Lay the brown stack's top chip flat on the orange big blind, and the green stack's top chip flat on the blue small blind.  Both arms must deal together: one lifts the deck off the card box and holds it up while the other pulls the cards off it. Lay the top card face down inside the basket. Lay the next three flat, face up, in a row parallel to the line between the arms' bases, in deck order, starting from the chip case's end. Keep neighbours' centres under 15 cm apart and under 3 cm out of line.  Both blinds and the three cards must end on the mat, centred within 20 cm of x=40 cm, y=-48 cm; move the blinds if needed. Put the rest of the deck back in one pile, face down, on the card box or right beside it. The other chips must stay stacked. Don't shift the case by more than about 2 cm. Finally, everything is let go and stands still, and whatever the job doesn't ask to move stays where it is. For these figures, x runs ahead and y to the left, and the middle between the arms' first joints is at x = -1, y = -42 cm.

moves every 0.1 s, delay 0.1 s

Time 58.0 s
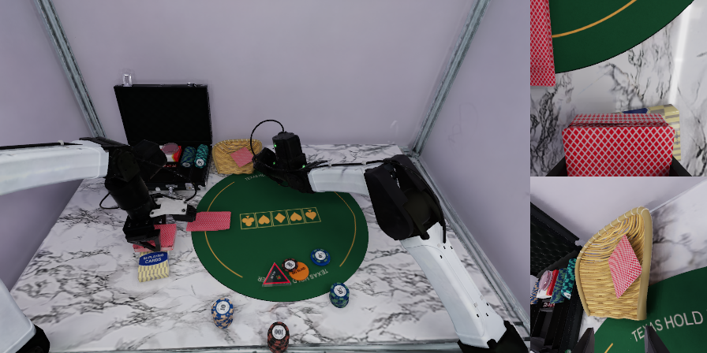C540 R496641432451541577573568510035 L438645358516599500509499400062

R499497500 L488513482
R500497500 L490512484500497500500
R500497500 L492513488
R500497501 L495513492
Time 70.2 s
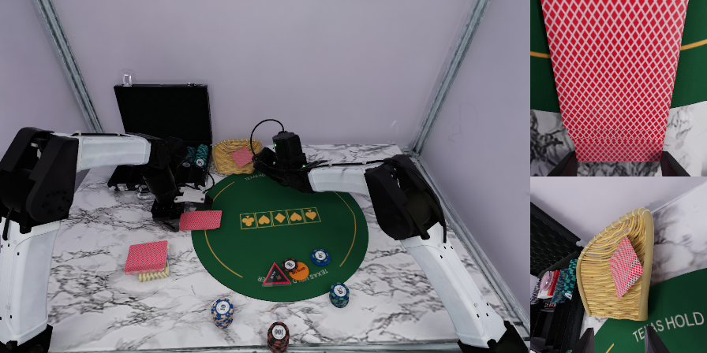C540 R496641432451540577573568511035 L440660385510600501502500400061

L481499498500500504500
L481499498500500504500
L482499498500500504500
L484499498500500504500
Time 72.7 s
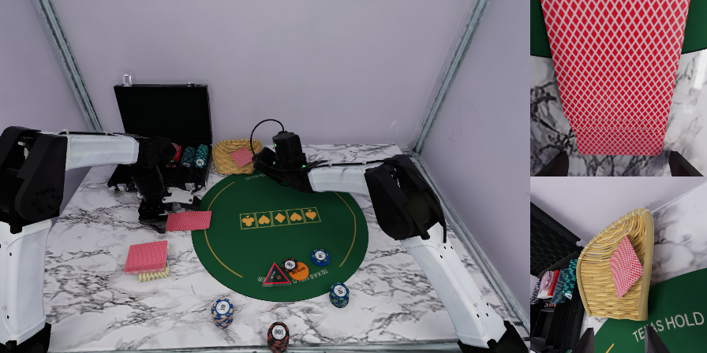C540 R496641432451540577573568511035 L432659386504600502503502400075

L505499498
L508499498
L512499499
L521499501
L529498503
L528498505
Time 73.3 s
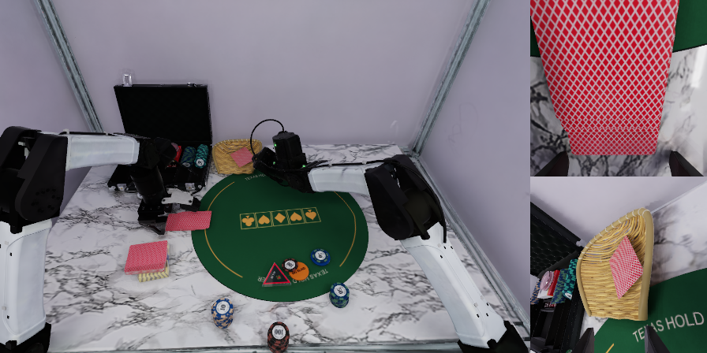C540 R496641432451540577573568511035 L433660384503600500502500400075

L530498506501499497500
L527497506501497497500
L527497507501497497500
L523497507501497497500
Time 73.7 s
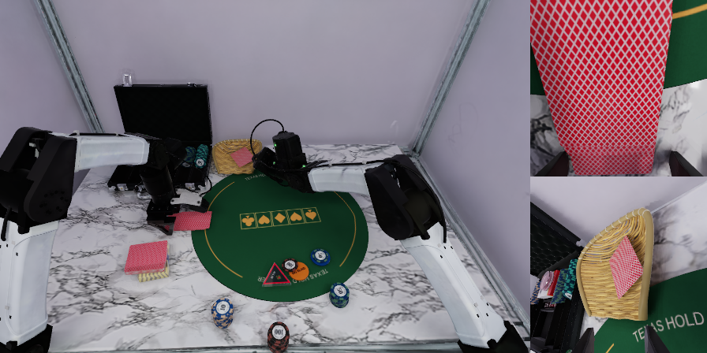C540 R496641432451540577573568511035 L438660384503600500501500400075

L523498506501498497500
L521498506501498497500
L522498506501498497500
L523498506501498497500
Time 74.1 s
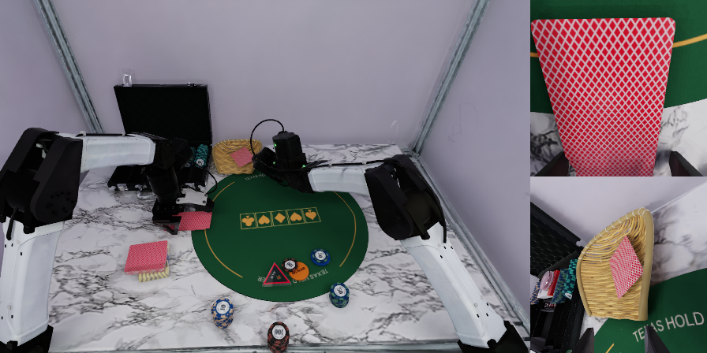C540 R496641432451540577573568511035 L441660385503600500501500400075

L521498506501498497500
L520498506501498497500
L518499505501498497500
L517499505501498497500
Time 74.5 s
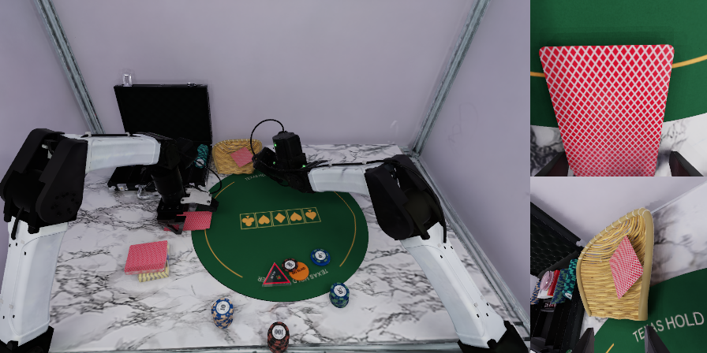C540 R496641432451540577573568511035 L444660385503600500501500400075

L516499505501498497500
L515499505501498497500
L514499505501498497500
L514499505501498497500
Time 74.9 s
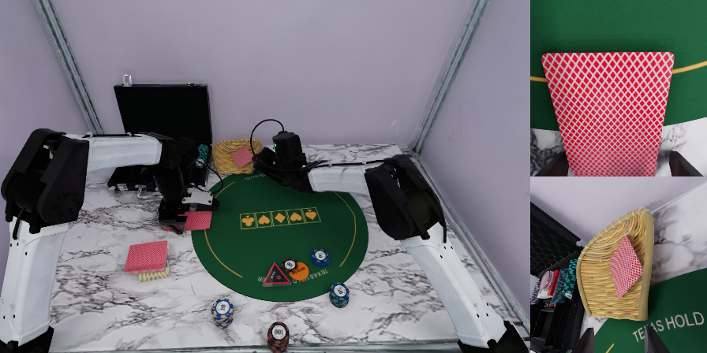C540 R496641432451540577573568511035 L444660385503600500501500400075

L514499505501498497500
L512499504501499497500
L509499503501499497500
L504499502
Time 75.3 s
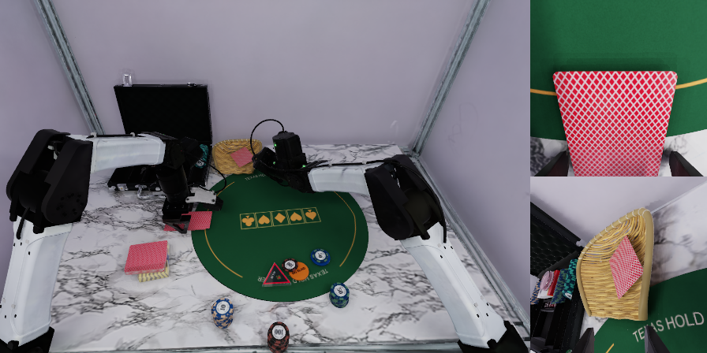C540 R496641432451540577573568511035 L447660385504600500502500400075

L502499503
L502499503
L502499503
L501499503
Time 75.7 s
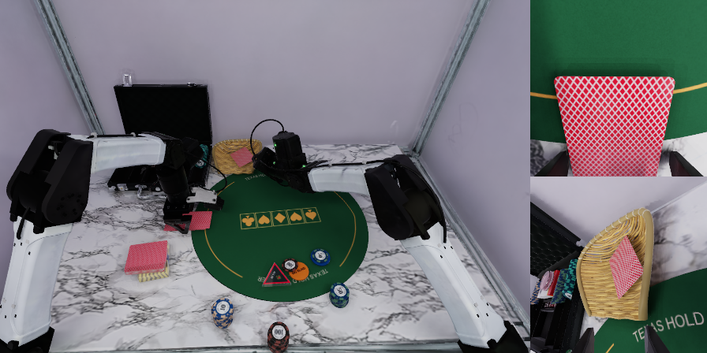C540 R496641432451540577573568511035 L448660385505600500503500400075

L500499502
hold
hold
hold
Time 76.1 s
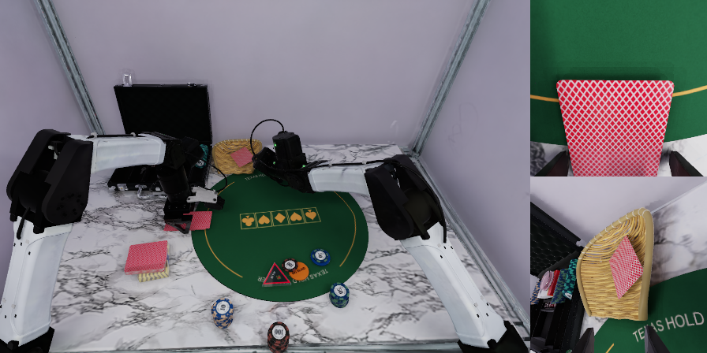C540 R496641432451540577573568511035 L448660386506600500503500400075

hold
hold
L499499500500501501482
L499500500500501501482
L499500500500501501487
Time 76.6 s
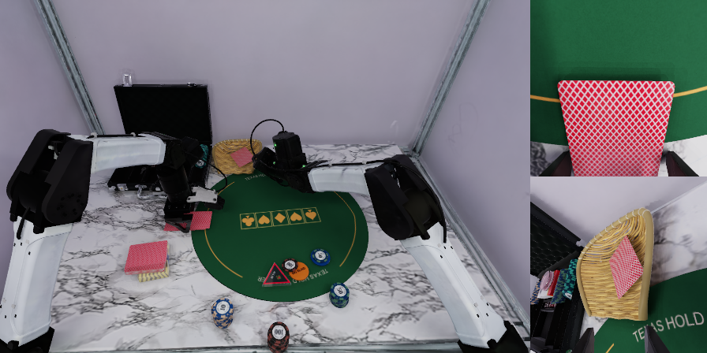C540 R496641432451540577573568511035 L448660386506600500503500400066

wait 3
L499498502501500500506
L499496502
L499491502
L500487501
L500486501
L499487498
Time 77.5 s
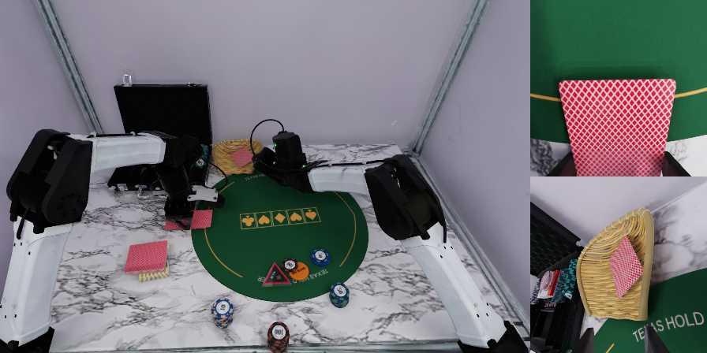C540 R496641432451540577573568511035 L449659387506600502503501400062

L498489496
L497491495
L498491496
L498491497
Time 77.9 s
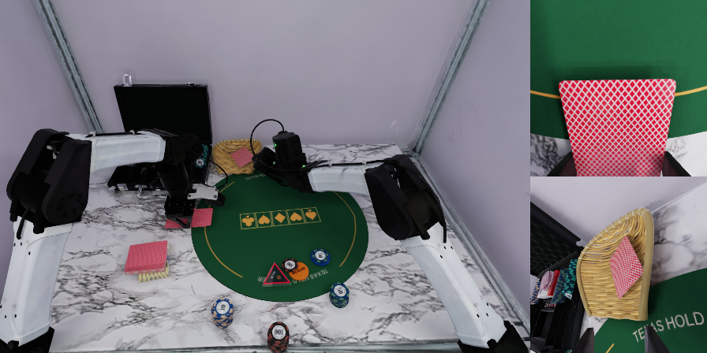C540 R496641432451540577573568511035 L449658387506600501503501400062

L498491497
L498492497
L498492497
L499493498
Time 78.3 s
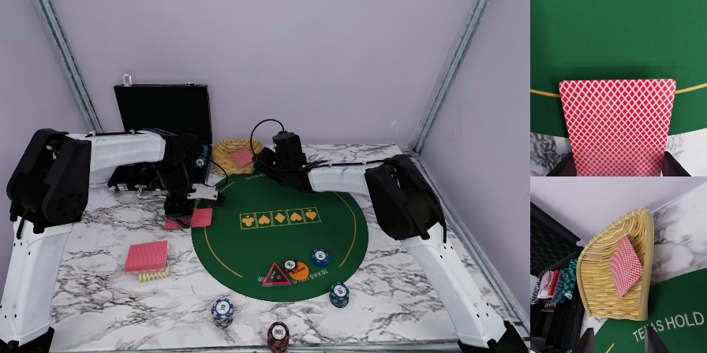C540 R496641432451540577573568511035 L448657386506600500503500400062

L499493499
L500493501
L500494501
L501497501
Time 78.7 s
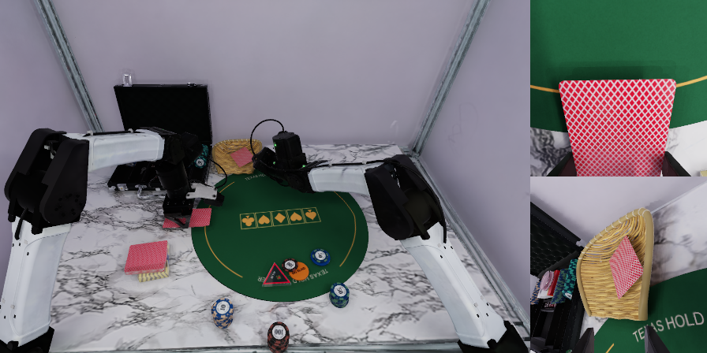C540 R496641432451540577573568511035 L448656386506600501503500400062

hold
L500502500
L500502500
L500502500
L500502500
L500502500
L500502500
L500502500
L500502500
hold
L500502500
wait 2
L499499498
L498496495
L496488489
L493480483
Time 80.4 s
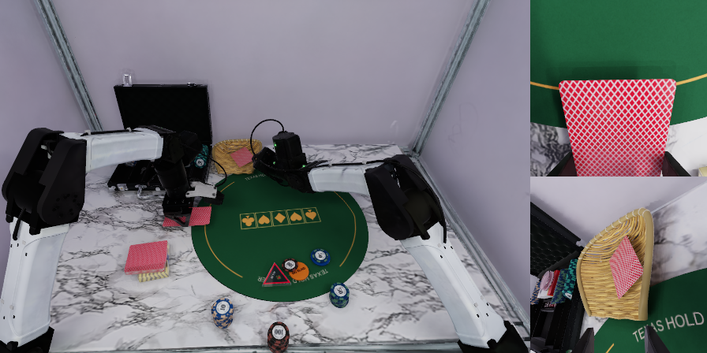C540 R496641432451540577573568511035 L448655386506600501503501400062

L490476473
L487475467499499501500
L483483458498498502500
L481492453497496502500
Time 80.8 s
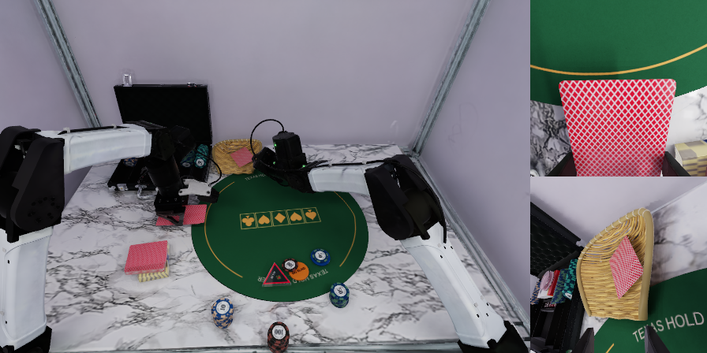C540 R496641432451540577573568511035 L445647379507600504503504400062

L485500462496496502500
L487502465498495502500
L488502468499494501500
L488505469498495502500
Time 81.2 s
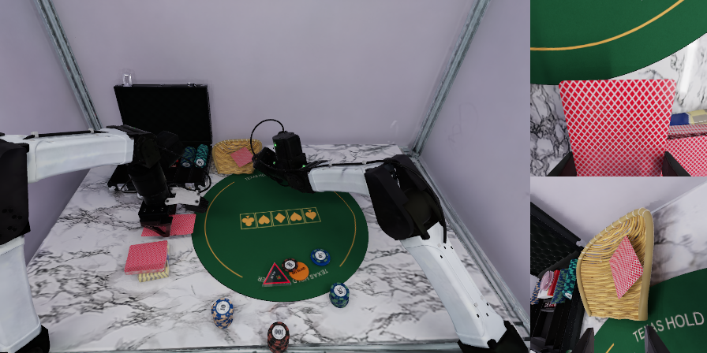C540 R496641432451540577573568511035 L440646367505600501505501400062

L489501471499495501500
L492501478500495501500
L491504475499495501500
L492504478499495501500
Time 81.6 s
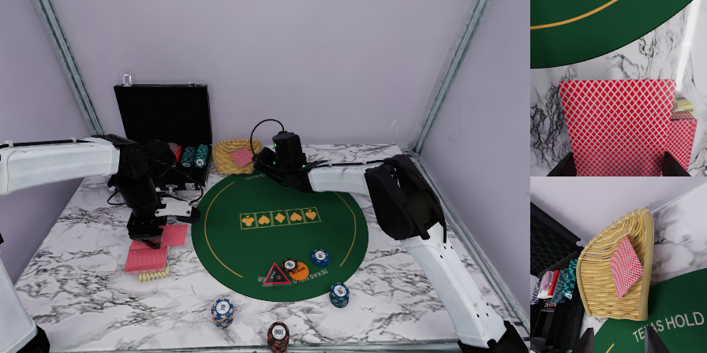C540 R496641432451540577573568511035 L437645360504600501507501400062

L494504484500495501500
L495505487500496501500
L496507489499496501500
L496508489499497501500
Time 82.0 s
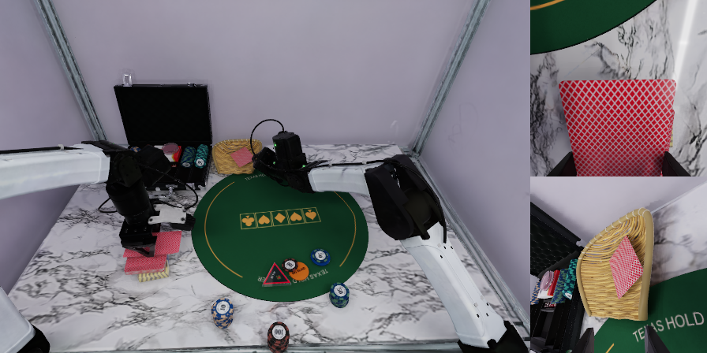C540 R496641432451540577573568511035 L435645355504600501509501400062

L496507489499496501500
L496507489499497500500
L497507491499497500500
L497508493
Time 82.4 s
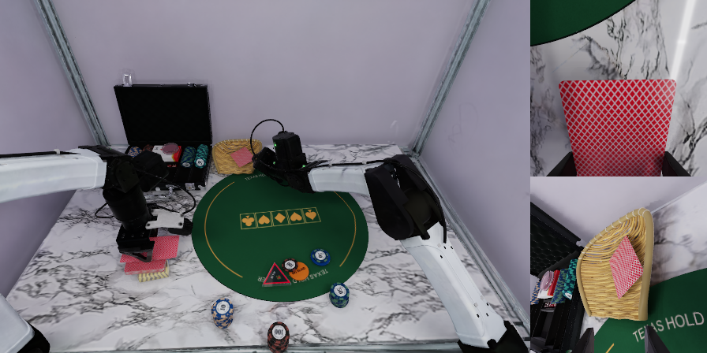C540 R496641432451540577573568511035 L434646352503600501510500400062

L499508496
L499507496
L499506497
L499505497
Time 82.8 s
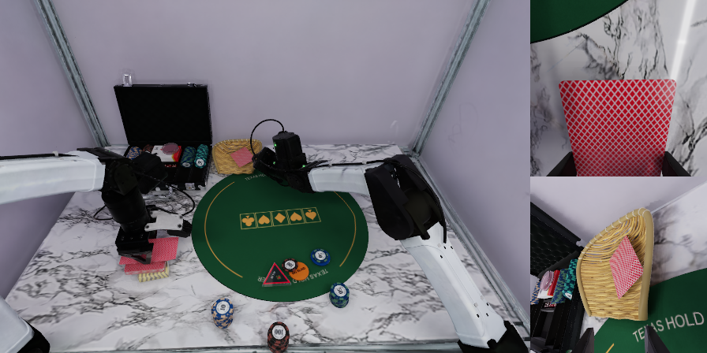C540 R496641432451540577573568511035 L434647352503600501510501401062

L499505496
L499505496
L499505496
L500503498
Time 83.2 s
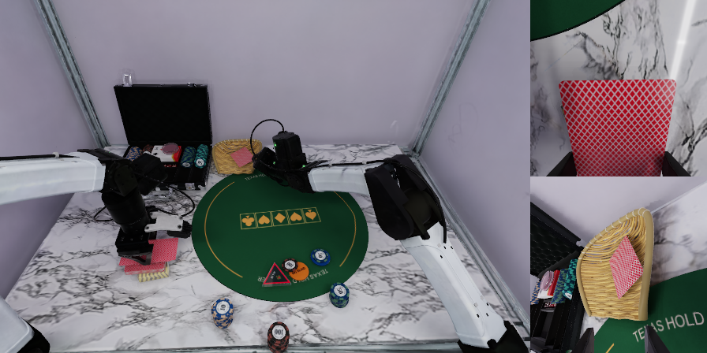C540 R496641432451540577573568511035 L434648352503600500511500401062

hold
hold
hold
hold
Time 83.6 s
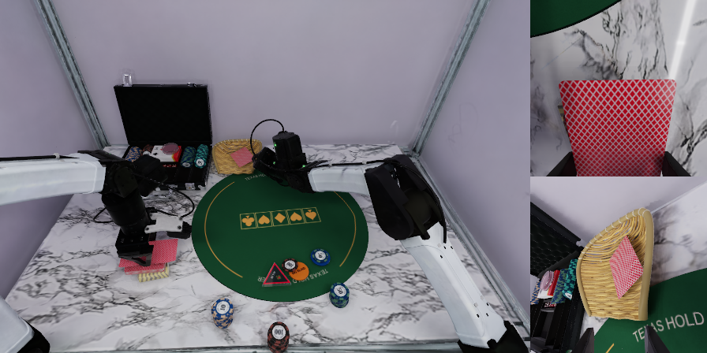C540 R496641432451540577573568511035 L434648352503600500512500401062

hold
L501503499
L502506500
L502505500
L501504500
L501503500500500500516
L500503499499500500516
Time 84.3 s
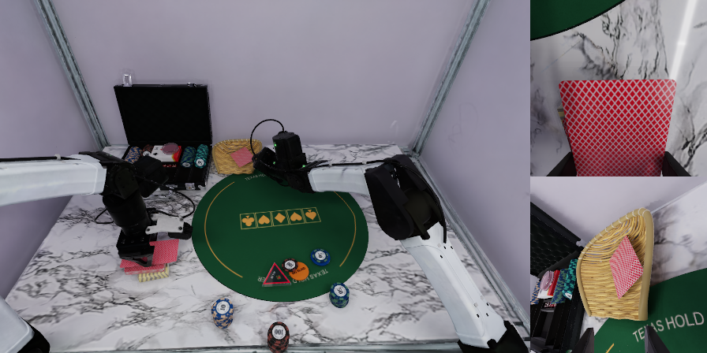C540 R496641432451540577573568511035 L434648352503600501512501401064

L500503499499500501513
L500503499
L500503499
L499502500
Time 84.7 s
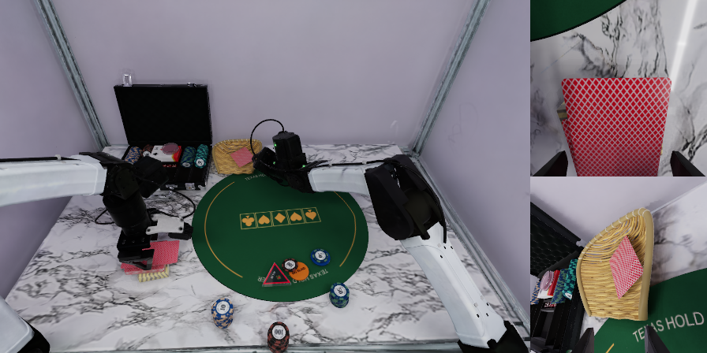C540 R496641432451540577573568511035 L434649351503600501512501401077

L498505500499500499500
L498507500500500497500
L498509500500500494500
L498509500500500492500
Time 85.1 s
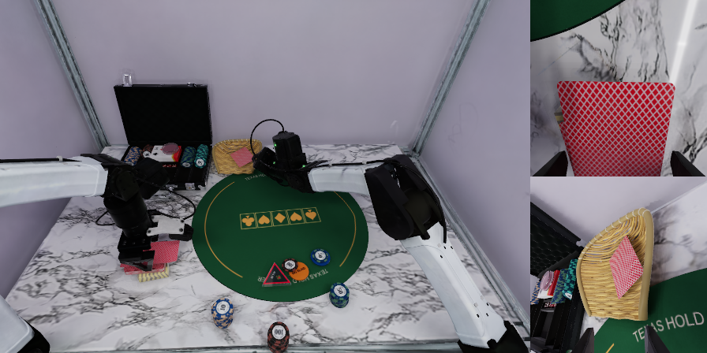C540 R496641432451540577573568511035 L435651351504600501512501401077

L498507502501500491500
L500504504502501491500
L502501505503502490500
L503500505503503490500
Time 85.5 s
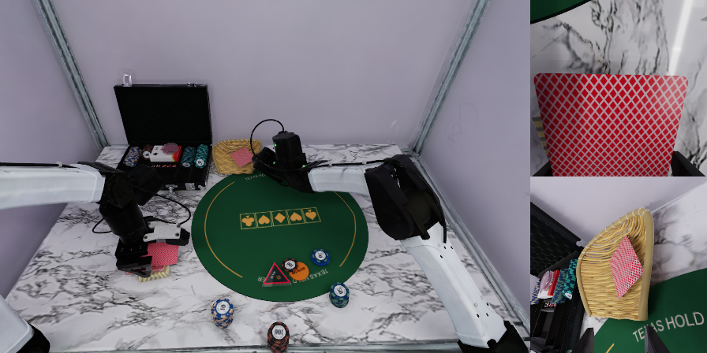C540 R496641432451540577573568511035 L433654350509600499514498401077

L502499504503502492500
L502499504503502494500
L502499503502502496500
L502499503502502497500
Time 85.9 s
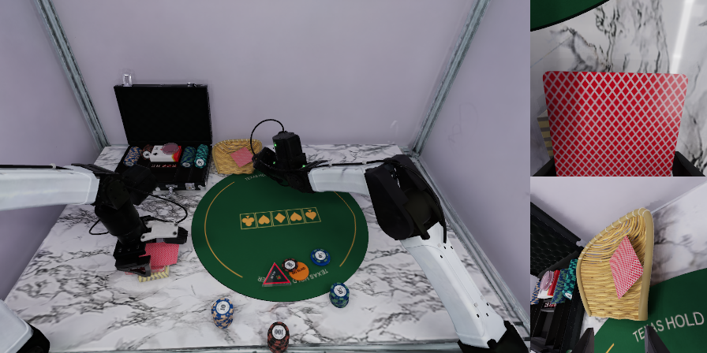C540 R496641432451540577573568511035 L433654350513599500514498401077

L501499502501502497500
L501499502501502497500
L501499501501502497500
hold
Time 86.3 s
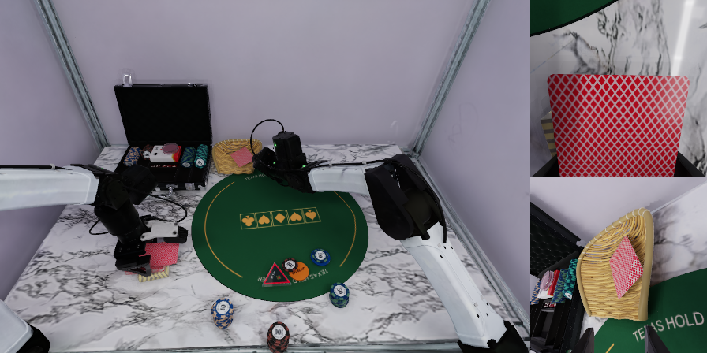C540 R496641432451540577573568511035 L434654351515599501513499401077

hold
hold
hold
hold
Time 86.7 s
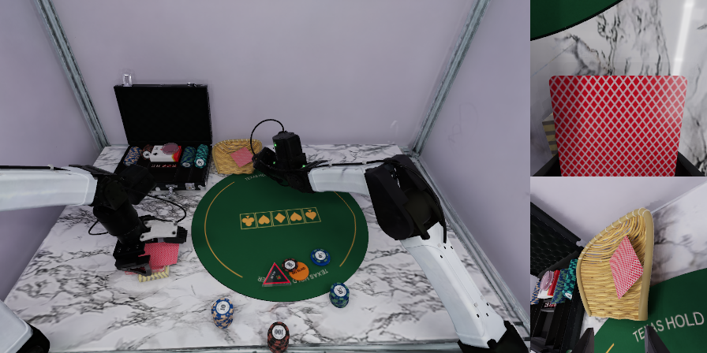C540 R496641432451540577573568511035 L434654351517599501512499401077

hold
hold
R499499497499498502500 L499499500500499501479
R498499493498496503500 L499499500500499501480
R495498483495491507500 L499496500500499501486
